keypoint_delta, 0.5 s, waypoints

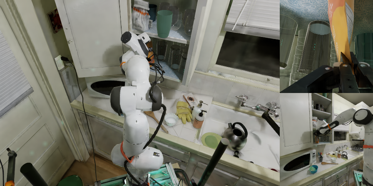R 51 688 1177, 37 64 67, -91 11 40, 6. Camera 1193, 0 68 73, 100 0 0

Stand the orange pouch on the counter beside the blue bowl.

R437481328496500503506499498
